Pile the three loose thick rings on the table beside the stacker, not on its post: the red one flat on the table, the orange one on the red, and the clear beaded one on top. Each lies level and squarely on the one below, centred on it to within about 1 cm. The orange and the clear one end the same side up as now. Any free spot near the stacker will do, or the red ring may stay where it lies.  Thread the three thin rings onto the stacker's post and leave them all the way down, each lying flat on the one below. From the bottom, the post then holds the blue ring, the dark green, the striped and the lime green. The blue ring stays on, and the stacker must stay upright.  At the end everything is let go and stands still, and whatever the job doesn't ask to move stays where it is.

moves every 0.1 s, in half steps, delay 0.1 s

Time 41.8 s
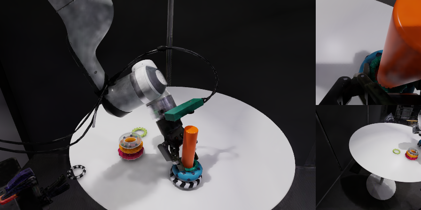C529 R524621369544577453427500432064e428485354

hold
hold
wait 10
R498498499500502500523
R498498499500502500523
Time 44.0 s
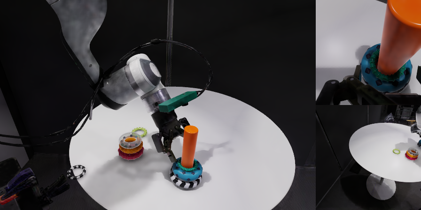C529 R518616375545576453427500431086e424482354

R308472501
R299488483
R303496478
R309498478
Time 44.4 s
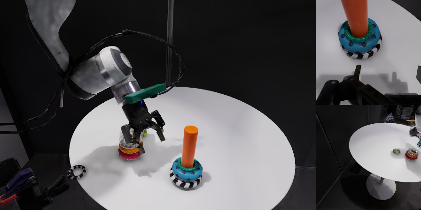C529 R492613379544576452427499432086e413473353

R315502480
R318506483
R322512484
R326518485
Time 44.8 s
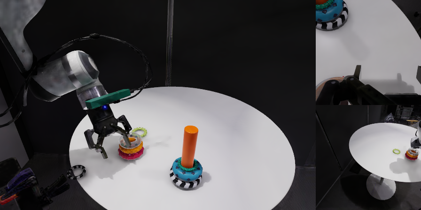C529 R464617377543577452427499432086e404468351

R336528486
R346534490
R385540492
R419546497
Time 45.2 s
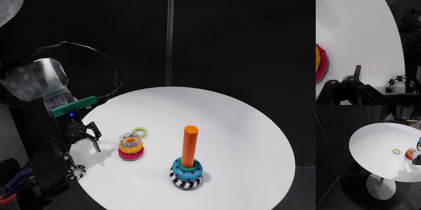C529 R439623375545576453428500431086e398467353

R458550499
R482554503
R493542508
R499530515
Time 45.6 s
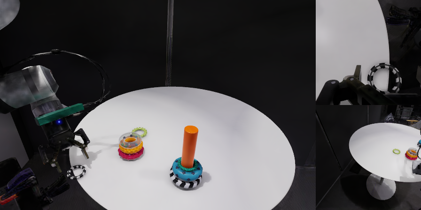C529 R431628373545575452427500432086e396469356

R504520520
R504514520
R504510520
R505510518
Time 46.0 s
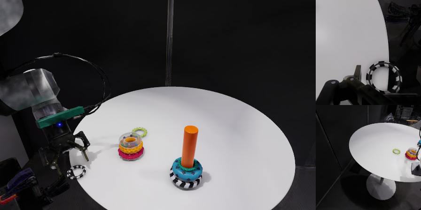C529 R431630373544575451427499432086e397471358

R504508514
R504508508
R503506503
R504504501
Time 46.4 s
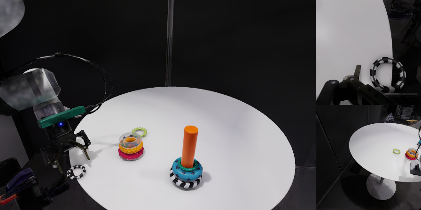C529 R431631375544577453427500432086e397471359

R503500499
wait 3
R501508498
R499518496
R499522496
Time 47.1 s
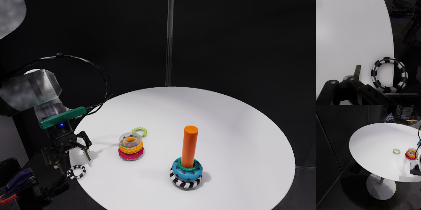C529 R432631375544577453427500432086e397472360

R497522495
R499516497
R500510500
R501506503
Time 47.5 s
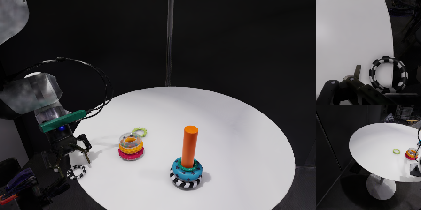C529 R431634374543577453427500432086e398473361

hold
hold
hold
hold
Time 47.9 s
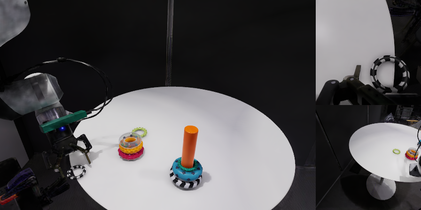C529 R432634375544577453427500432086e398474362

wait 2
R498498499500500500491
R498498499500500500491
R498498499500500500486
R498498499500500500493
R498498499500500500460
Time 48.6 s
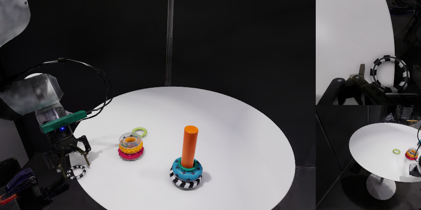C529 R432635375544577453427500432072e398474362

R498498499500500500460
R498498499500500500460
R498498499500500500460
R498498499500500500460
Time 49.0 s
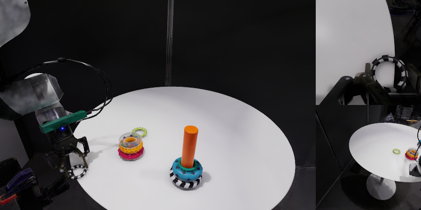C529 R432635375544577453427500432060e398474362

R498498499500500500460
R498476499
R498454499
R507408498
R513364494
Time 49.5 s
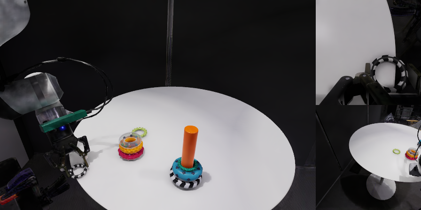C529 R432633376544577454427501432060e398473360

R555344486
R593344478
R628358468
R645376461494502504490
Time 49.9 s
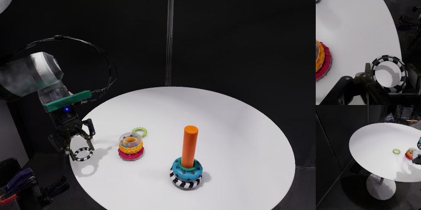C529 R441615378546577455427503431060e395464348

R653390462494502504490
R655396469494500504490
R661402479495498503490
R664404482493496502490
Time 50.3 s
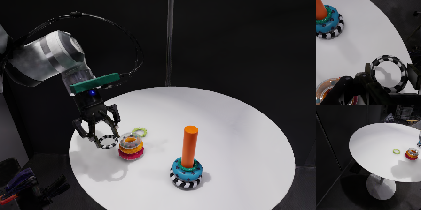C529 R464600374543578454426502433060e397459337

R667410483493496502490
R670414482493496502490
R674422483493498502490
R678430484491498501490
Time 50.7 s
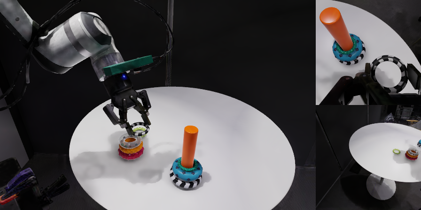C529 R489587372544578455426503433060e400459333

R674448489491498503490
R669464492492500506490
R633500497494500506490
R601530501494500506490
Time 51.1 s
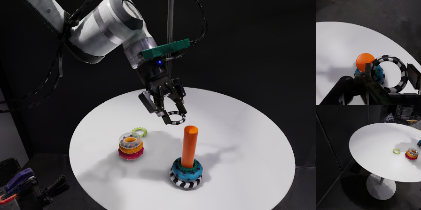C529 R514577369546576455427504432060e407461335

R559552507496500507490
R530562512498500508490
R515546511499500508490
R511528510500500506490
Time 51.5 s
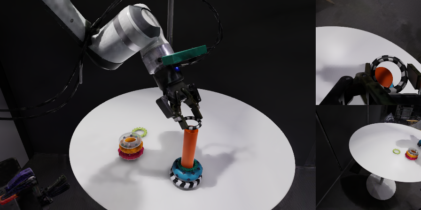C529 R523582368546575452427501432060e413466340

R508512507
R506504506
R505504504
R505504504
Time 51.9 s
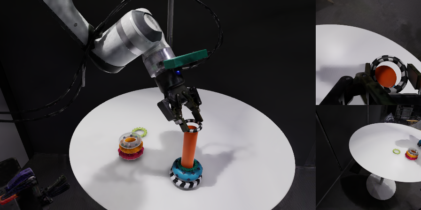C529 R523584369545575452427501432060e415468342

R504506501
R504506501
R502506501
R501504503
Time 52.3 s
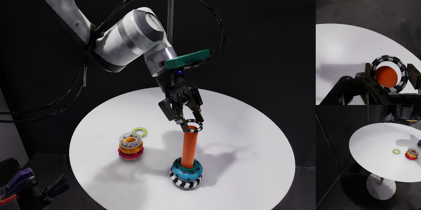C529 R524584369544576452426500432060e415468342

R499502504
hold
hold
hold
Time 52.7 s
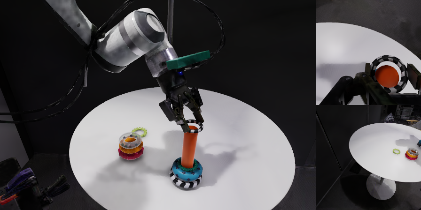C529 R524585369544577453427500432060e416468342

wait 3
R499502502
R501506504
R501512504
R501516503
R501524503
R503530503
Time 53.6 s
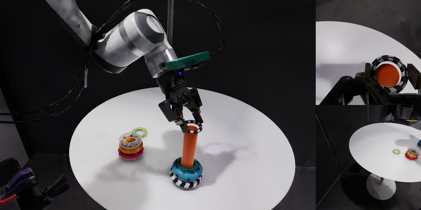C529 R524586370543577453427499432060e416469342

R503536503
R504538501
R506548502
R506556500
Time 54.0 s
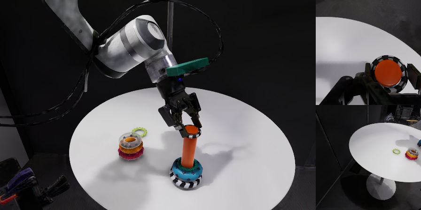C529 R523590370543577453427498431060e417470344

R506568500
R507576498
R509580499500502494490
R511580497500500494490
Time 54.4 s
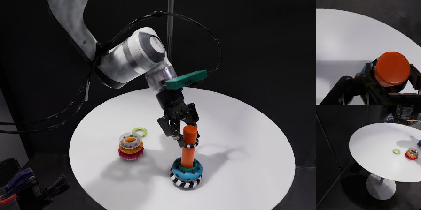C529 R522600370541578453427498432060e421474347

R511580497499500491490
R511578497499500491490
R511568497499500491490
R511558497498500493490
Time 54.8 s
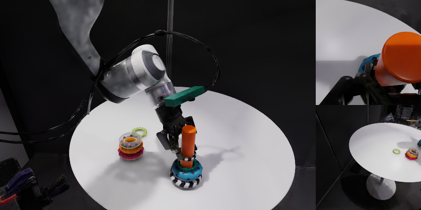C529 R522612369541578453427498432060e425479351

R514536496499500491490
R514516496499498491490
R516502497499498491490
R514496496499498491490
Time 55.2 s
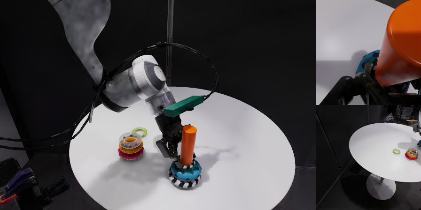C529 R522618369541578453426497432060e427483353

R511494497501500492490
R511496497498500493490
R508498496500500494490
R505498497
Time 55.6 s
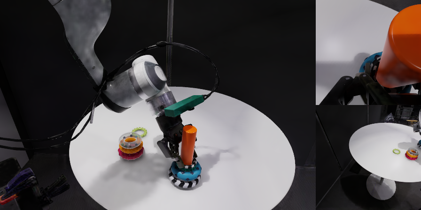C529 R523618369542577453426499432060e427483353

hold
hold
hold
R496500501
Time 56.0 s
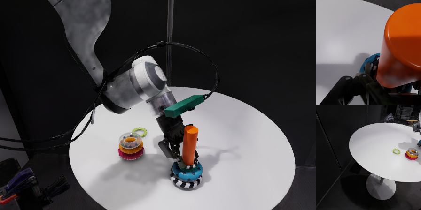C529 R524618369544577453427500432060e427483353

hold
hold
hold
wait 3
R498500499499500502527
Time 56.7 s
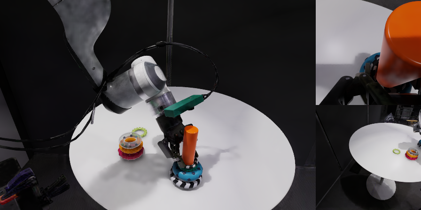C529 R523618369544577453427500432060e427484353

R498498499499500502527
R498498499499500502527
R498498499499500502519
R485492514499500502509
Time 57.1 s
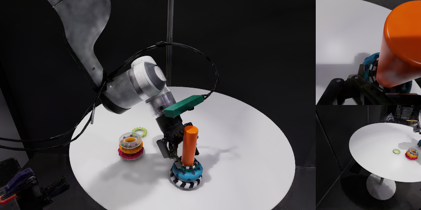C529 R523618369544577453427500432082e427484354

R472486529
R449472565
R429460597
R422448630
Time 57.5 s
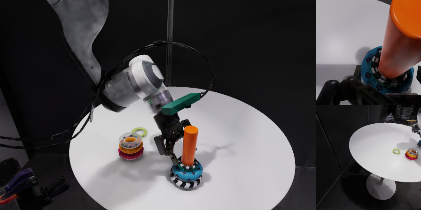C529 R521618374544577454428500431086e425483355

R428442651
R435446662
R438454663
R436474658
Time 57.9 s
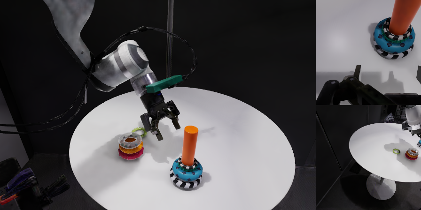C529 R509610396545577455428501430086e419482359

R430494656497506501500
R415534638497506501500
R400566621497506501500
R397596589496506501500
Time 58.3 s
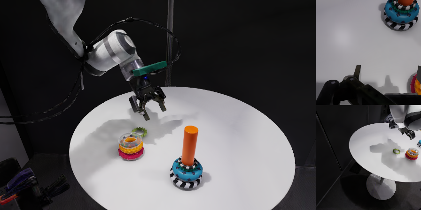C529 R497607419546577455429502430086e414487366

R401612564495508503500
R433606539495508503500
R463592524497508501500
R487570513499508502500
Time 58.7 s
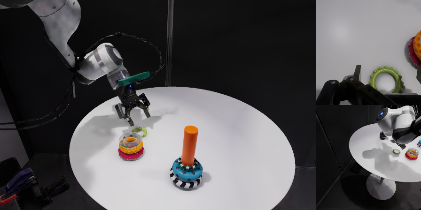C529 R482622428546576454429500430086e412496374

R501556511499508502500
R503536511501506503500
R504522514
R503512511
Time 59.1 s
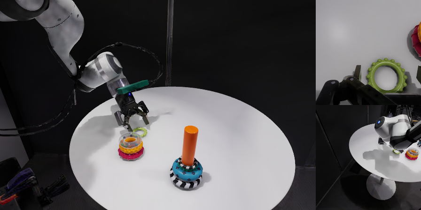C529 R481630428545576453428500430086e412501377

R501506511
R501506509
R500506506
R501508504
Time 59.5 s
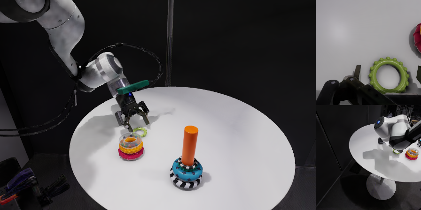C529 R482630429545576453428500431086e412502378

R499506502
R497506501
R496502501
R496498499
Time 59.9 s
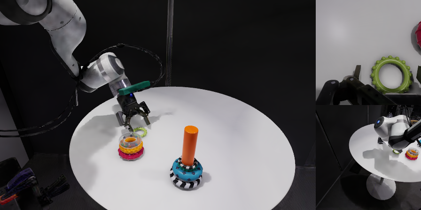C529 R482631430544577453427500432086e413503378

R496496499
R499496497
R499496497
hold
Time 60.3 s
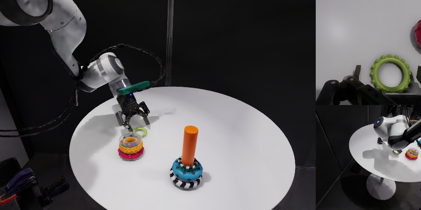C529 R482632430543577453426500432086e413504378

hold
R496506492
R494516487
R494520487
R493522489
R496518492
R497512497
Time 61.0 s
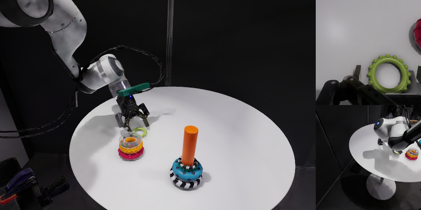C529 R481633429543576452426499432086e413505378

R498508499
R498506499
R498506499
R500506500
R500506500
R500506500
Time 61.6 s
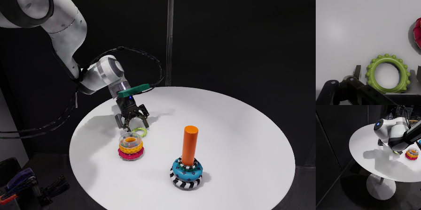C529 R481634428543576452426498432086e413505378

R500504500
hold
hold
R504496499
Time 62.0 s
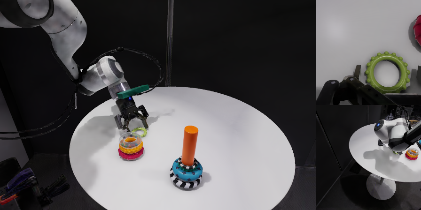C529 R480635428543577452426499432086e413505378

R504496499
R504496499
R504496499
R503496499
R503496499
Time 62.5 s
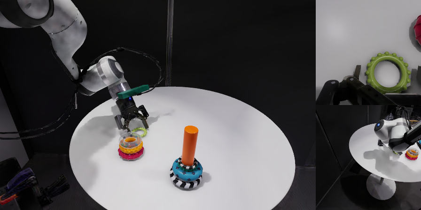C529 R480635428543577453426499432086e413505378

R501496498
hold
hold
hold
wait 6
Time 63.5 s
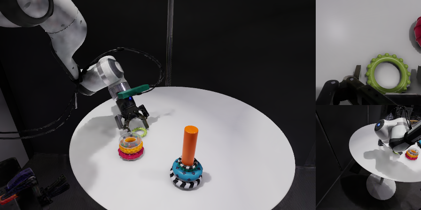C529 R481635428543577453427499432086e413505378

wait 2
R499500502500500500491
R499500502500500500491
R499500502500500500487
R499500502500500500493
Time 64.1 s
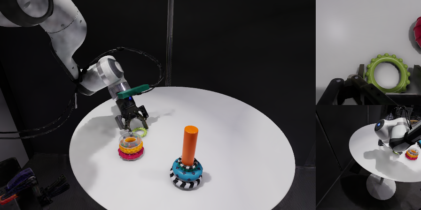C529 R481634428543577453427499432076e413504378

R500500500500500500460
R502500501500500500460
R502500501500500500460
R500500500500500500460
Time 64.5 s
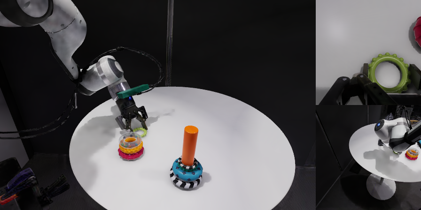C529 R481634428543577453427499432066e413504378

R500478500500500500460
R500456500500500500460
R504410495
R507370485
